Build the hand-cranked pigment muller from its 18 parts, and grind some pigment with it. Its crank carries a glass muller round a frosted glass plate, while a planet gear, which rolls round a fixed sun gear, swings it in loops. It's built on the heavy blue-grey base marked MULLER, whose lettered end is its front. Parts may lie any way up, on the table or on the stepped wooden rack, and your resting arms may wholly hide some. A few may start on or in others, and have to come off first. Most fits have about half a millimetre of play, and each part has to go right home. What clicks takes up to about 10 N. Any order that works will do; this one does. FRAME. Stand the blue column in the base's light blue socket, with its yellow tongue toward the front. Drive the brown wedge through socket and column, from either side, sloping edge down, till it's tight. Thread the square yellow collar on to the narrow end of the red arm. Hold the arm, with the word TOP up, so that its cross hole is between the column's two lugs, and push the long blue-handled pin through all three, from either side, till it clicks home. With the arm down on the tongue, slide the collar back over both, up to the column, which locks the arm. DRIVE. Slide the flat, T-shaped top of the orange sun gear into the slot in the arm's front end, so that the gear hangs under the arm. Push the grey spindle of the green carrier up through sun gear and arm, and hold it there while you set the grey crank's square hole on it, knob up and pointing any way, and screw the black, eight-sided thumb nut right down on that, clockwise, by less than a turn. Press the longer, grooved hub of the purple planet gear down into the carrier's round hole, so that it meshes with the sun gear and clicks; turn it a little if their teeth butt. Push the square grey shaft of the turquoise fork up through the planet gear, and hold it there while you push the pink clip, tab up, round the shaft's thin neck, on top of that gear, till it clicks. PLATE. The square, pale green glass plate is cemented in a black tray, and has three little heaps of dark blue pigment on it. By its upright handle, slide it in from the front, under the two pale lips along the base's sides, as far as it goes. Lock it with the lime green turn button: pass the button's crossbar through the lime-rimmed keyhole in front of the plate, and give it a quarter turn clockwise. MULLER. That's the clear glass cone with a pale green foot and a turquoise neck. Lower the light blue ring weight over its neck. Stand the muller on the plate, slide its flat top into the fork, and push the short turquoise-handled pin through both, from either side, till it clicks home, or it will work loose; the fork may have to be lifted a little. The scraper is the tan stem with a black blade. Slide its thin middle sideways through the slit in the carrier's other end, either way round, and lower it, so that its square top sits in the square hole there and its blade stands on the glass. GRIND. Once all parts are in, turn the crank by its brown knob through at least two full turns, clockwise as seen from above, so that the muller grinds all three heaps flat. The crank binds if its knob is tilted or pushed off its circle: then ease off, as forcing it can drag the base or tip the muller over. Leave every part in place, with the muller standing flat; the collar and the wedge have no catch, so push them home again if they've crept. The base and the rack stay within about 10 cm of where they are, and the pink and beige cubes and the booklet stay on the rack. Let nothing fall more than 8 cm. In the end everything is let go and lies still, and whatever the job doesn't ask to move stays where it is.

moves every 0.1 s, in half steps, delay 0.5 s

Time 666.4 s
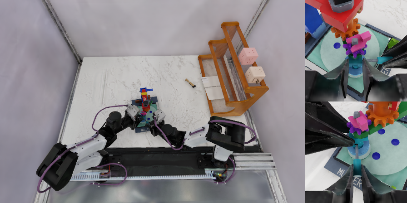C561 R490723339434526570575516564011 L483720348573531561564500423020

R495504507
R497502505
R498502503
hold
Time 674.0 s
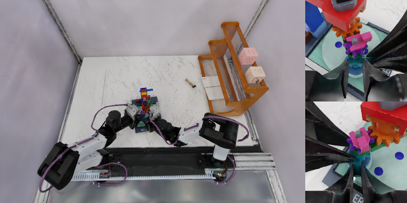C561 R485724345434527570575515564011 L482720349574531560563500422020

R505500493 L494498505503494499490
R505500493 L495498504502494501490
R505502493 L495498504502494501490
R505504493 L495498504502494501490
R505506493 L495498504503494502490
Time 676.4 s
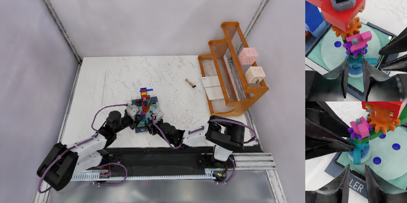C561 R489722340434527570575515564022 L482720348573532560564500423020

R506504502 L503500499501502498516
R506504502 L501506496
R504504501 L500512493493502503500
R504504501 L500514493493502503500
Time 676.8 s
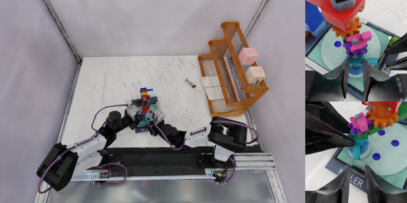C561 R491721338434527570575515564022 L482720348573532561564500423020

R503502502 L499514494493502503500
L499514494493502503500
L499514494493500503500
L498512496493500503500
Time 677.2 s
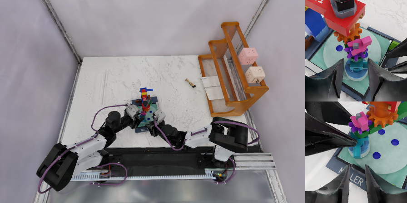C561 R491722338434527571575515564022 L483718349574528561564502423036

L498508499
L498504499
hold
L501496503
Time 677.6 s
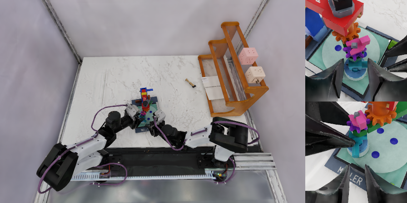C561 R491722338435527571576515564022 L483719348574529560563501422036

L501494503
L501494503
L501494503
L502494504
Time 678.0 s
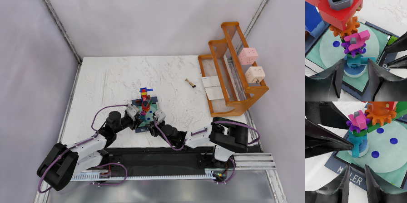C561 R491722338435527571576515564022 L482721348574532559563500422036

L502494504
L503494502
L503494502
L501494503
L501494503
L502494501
L502494501
L503494502
L502494501
L502494501
L501494503
L502494501
L502494501
L502496501
L501496503
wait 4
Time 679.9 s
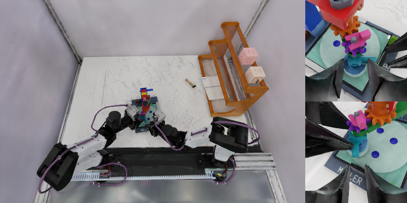C561 R491722338435527571576515564022 L482720348574532560563500422036

hold
R506488492 L492488494
R513474485 L485474490
R535466495501502496506 L478452480
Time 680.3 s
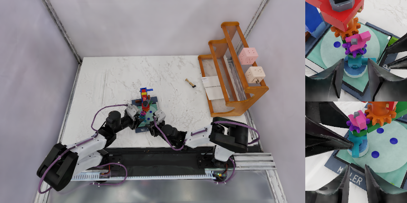C561 R491722338435527571576515564022 L482720348574531560563500422036

R553468505501502491506 L473444472495500504500
R566494531501504481505 L482452470484498513500
R573520553502506472500 L491470474472496522500
R570538563501504467500 L496484481466494528500
R567544558501500464500 L500504490458490532500
R561536557500496466500 L498514499456486535500
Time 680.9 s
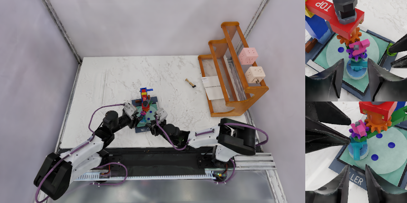C561 R494714337434523571575517564027 L481709348574523563564503423036

R558526557500494468500 L498512506455482537500
R537522538501492474500 L494524501464486531500
R531518539500490476500 L493518500467486530500
R529510547499490477500 L490514500467486530500
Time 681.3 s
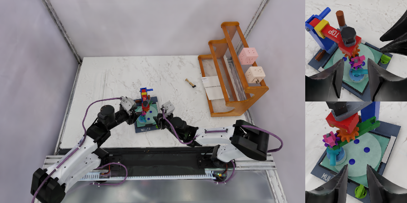C561 R505713348442528577581510557028 L482694347573528562564502423036

R536508564497492476500 L500494507467484530500
R524500556500494483500 L497500505473488525500
R518508554496490481500 L493514503472488527500
R521520554492488477500 L494522505471488528500
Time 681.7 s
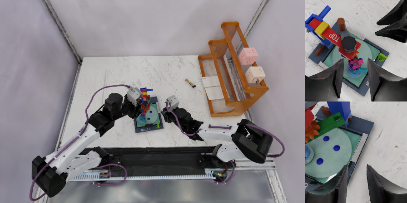C561 R514717356448535578584501555028 L484691350565546560568499427036

R528524568487490474500 L503514514469488530500
R524516556490492479500 L500516507475492526500
R520518553488490479500 L497524505476494525500
R522524552486488478500 L495530507476494525500
